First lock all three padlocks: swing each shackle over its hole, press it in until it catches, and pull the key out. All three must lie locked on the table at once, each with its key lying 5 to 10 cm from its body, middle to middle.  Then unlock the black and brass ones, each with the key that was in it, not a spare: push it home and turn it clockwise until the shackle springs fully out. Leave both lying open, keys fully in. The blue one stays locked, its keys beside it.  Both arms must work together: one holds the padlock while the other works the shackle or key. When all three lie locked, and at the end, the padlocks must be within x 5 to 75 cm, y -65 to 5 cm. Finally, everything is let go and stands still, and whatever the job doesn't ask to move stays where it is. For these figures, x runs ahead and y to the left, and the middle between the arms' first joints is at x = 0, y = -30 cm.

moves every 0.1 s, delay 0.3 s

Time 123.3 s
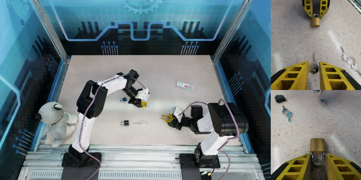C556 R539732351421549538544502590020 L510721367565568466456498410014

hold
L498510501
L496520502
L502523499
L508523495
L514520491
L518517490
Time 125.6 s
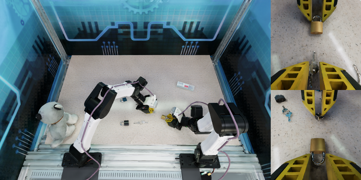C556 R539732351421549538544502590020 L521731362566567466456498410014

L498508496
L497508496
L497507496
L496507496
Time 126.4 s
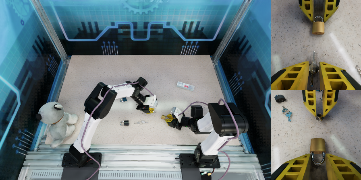C556 R539732351421549538544502590020 L522731363567567467457499410014

L496507496499500503500
L492500497499500503500
L489493499499500503500
L485492501499500503500
L483492503
L482492502
L480492503499500503500
L478492504499499503500
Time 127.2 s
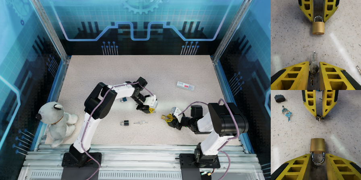C556 R539732352421549538544501590020 L522731363567566467456500410014

L477492505499499504500
L477492505499499504500
L480491504500499504500
L483492504500499504500
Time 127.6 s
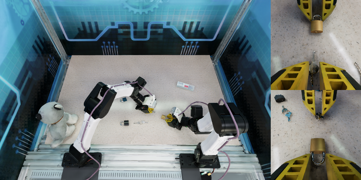C556 R539732352421549538544501590020 L520731363567566466455500411014

L485491503500499503500
L485491503500499503500
L486491503500499503500
L486491503500499503500
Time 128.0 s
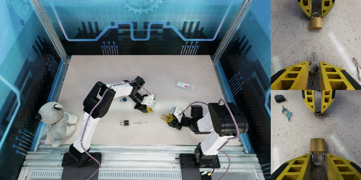C556 R539732352421549538544501590020 L519731364567566466455499411014

L488492503500499503500
L493492502
L498492501
L503492500
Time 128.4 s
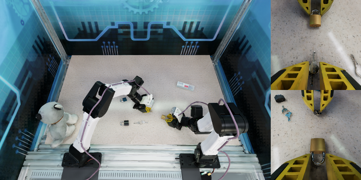C556 R539732352421549538544501590020 L516731364566567465456497410014

L505492500
L506492501501500497500
L506492501501500497500
L506493501501500497500
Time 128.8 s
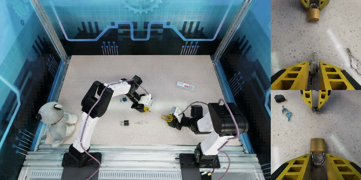C556 R539732352421549538544501590020 L513731364563569466456496410014

L505495501
L505497501
L504498501
L504498501
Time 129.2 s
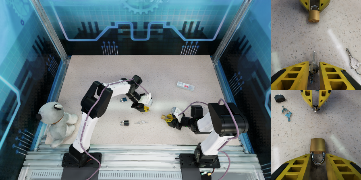C556 R539732352421549538544501590020 L514730364564569466456497410014

L503498502
L503498501
L503498501
L502499501
hold
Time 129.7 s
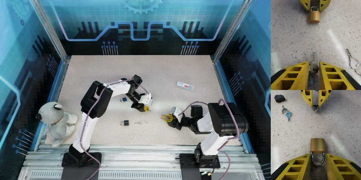C556 R539732352421549538544501590020 L514730364564569466456496410014

hold
hold
hold
hold
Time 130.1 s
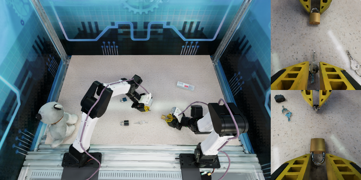C556 R539732352421549538544501590020 L514729364565568466457497410014

L504501498503500505500
L507502497505500511500
R500498500 L510503496508500516500
R500497500 L512502497510500519500
R502496499 L507506495508499520500
R503495498 L501509495506498519500
R505495496 L497513496503497516500
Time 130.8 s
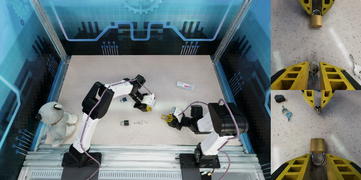C556 R539732352421549538544501590020 L517729364562571468456499410014

R507495495 L496515496501497513500
R508496494 L498517495499498508500
R507497492500498502490 L499517495498499504500
R504497492500497503490 L499517495497499503500
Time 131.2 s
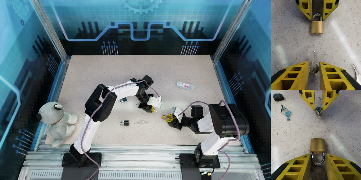C556 R540732352423550539546501589020 L523728363554580474455502411014

R503498491500497503490 L500519494495499498500
R502498491499497503490 L503520492492500493500
R501498491499497503490 L501521492493500494500
R499498491499497503490 L502520492492500491500
